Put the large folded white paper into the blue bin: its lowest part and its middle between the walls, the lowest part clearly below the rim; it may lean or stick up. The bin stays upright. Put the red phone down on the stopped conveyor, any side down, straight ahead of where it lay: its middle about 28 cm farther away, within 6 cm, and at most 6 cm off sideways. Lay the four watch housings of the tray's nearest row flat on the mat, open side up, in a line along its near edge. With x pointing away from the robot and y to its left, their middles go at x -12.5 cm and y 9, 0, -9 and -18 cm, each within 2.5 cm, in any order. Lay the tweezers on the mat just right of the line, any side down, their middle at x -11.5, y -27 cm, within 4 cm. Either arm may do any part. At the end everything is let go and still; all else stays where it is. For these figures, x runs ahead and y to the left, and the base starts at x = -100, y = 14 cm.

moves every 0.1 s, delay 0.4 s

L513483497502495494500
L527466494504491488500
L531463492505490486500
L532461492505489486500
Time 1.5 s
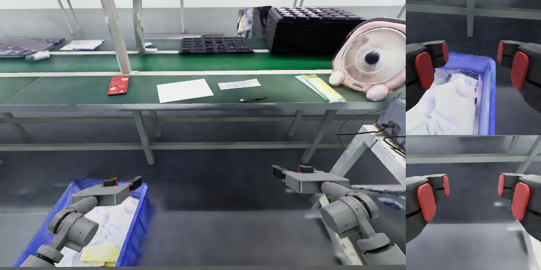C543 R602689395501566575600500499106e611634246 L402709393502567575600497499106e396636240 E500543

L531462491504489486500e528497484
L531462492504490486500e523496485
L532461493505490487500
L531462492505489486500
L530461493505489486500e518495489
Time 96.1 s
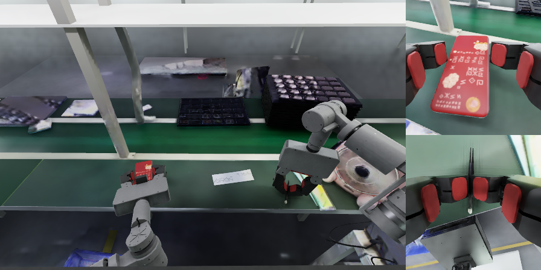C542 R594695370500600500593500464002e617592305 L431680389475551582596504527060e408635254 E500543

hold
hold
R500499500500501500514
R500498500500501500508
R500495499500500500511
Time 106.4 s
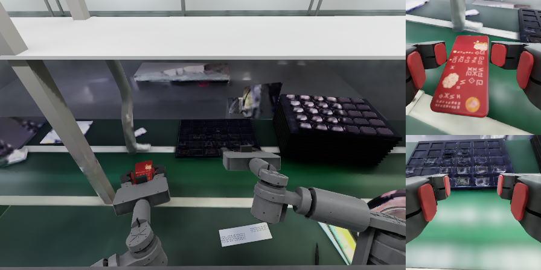C544 R540674401499564577600502500106e603617289 L432688384475551583596504527060e409643249 E500543

B519502499
B519502500
B519502500
B519502500
B515502500
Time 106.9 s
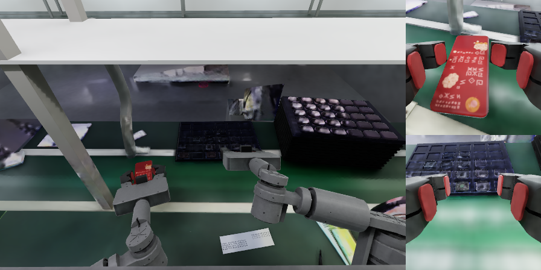C542 R540664406499564577600502500106e604608295 L432678389474551582596504528060e410633253 E500543

B510502500
B505501500
hold
hold
hold
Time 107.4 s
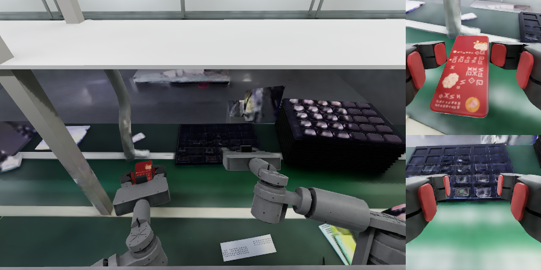C543 R540667403498564577600502501106e605611292 L433681385474551582596504528060e412636250 E500543

L500503501499498500490e504498506
L498511503498495499490e507495517
L492520505497491498490e507491530
L482521506497486498490e508486540
L469514507498482499490e510481546
L457505506500481501490e509478543
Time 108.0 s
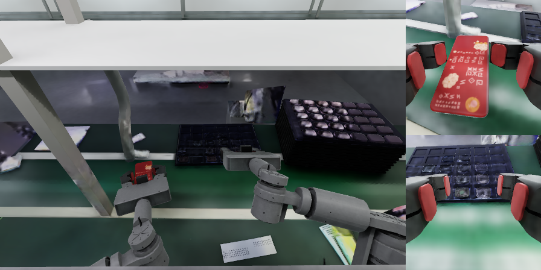C543 R540667402498564577600502501106e605611292 L433683385472551581595504530060e413635252 E500543

L452494504502481503490e508478538
L456488502503483503490e508480530
L471490501502489502490e505487518
L489495500501496501490e501495507
L498499500
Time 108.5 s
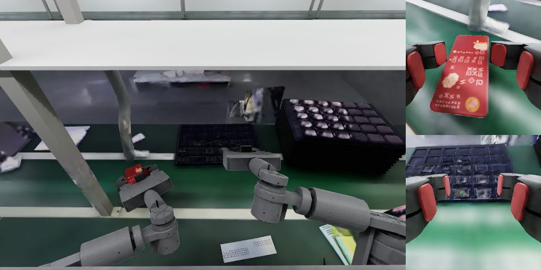C543 R541667402498564577600502501106e605611292 L416690387448553567580504559060e417627272 E500543

hold
hold
hold
hold
R501501502501501500500e498500500
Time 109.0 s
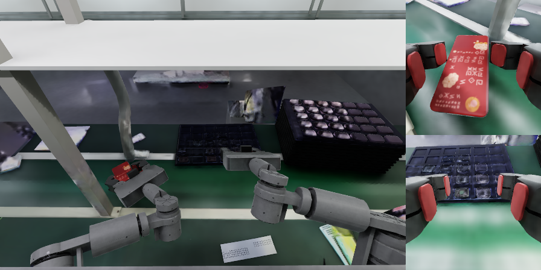C543 R541667402498564577600502501106e605611292 L408687388441551563574504567060e419622279 E500543

R505503508503504500500e495502498
R510506514505506500500e492506494
R515509518508508500500e491509490
R512509519511508501500e488511488
R509509518513506500500e486513485
R504508516513504499500e485513483
R495507511513501499500e483512483
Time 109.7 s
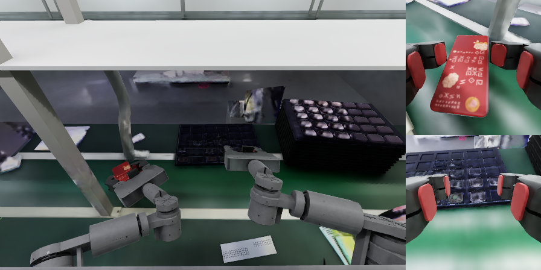C543 R546670408506558581600502492106e602613289 L408687388441551563574504567060e419622279 E500543

R485508505513497498500e484512481
R477510499512494498500e484511481
R471513494510492498500e485509482
R470514490507492498500e486507484
R473514488505492498500e488506486
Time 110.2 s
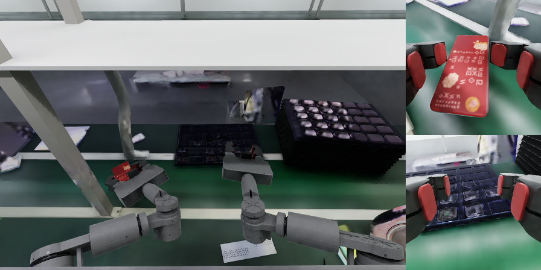C543 R547674415511536592599504487106e595619281 L408687388441551563574504567060e419622279 E500543

R477512490503493498500e492504490
R485507493502496499500e494502494
R494503497e497500498
hold
hold
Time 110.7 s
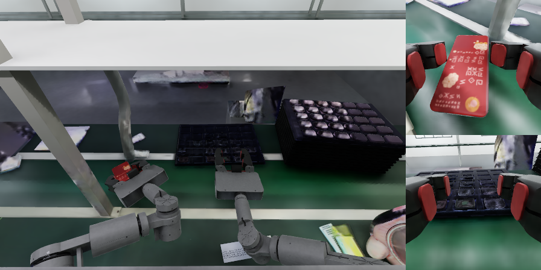C543 R533682411499525597600501501106e589623274 L408687388441551563574504567060e419622279 E500543

hold
hold
R500502501500500500479 L500504500
R499504503500500500479 L499507500
R498504503 L499508500
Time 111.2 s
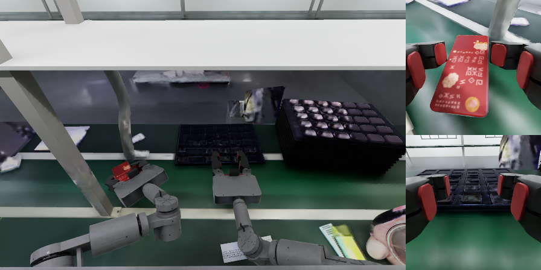C543 R531682410497524597600501502106e587624273 L408687388441551563574504567060e419622279 E500543

R497504503500500500505 L499507500e503504493
R499502502 L499505500e504504492
R499502502500499500482e499498503 L500504500
R499504503500499500483 L500505499
R498504503 L500505500
R499504503 L500505500
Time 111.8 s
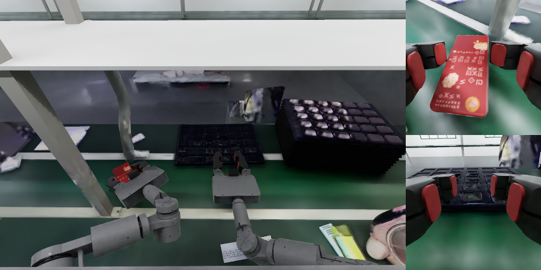C543 R531684411498523597600501502086e584623273 L408689388441550563574503567060e420623278 E500543

R500503502500501500509 L500503500
R499503501500500500492 L500503500
R499503500e498498503 L500503500
R500504501500500500514 L500503500
R501504502 L500503500
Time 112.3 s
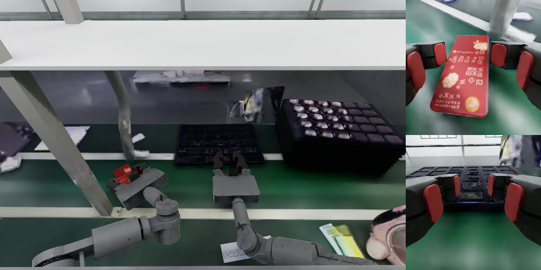C543 R531686413498523597600501502063e582622273 L408692388441550563574504567060e421623277 E500543

R500503501500500500505 L500504500
R499503500500500500507
R499504500
R499504500499500500506
R499504499499500500505e497498500 Le502502496
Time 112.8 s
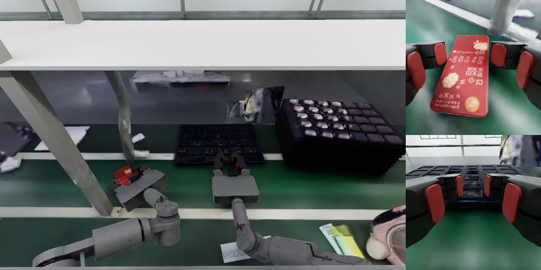C543 R531688413498523597600501502062e578621273 L408694388441550563574504567060e422623277 E500543

R500504499 Le502502495
R500503500
R499502500500500500505
hold
Re504500503
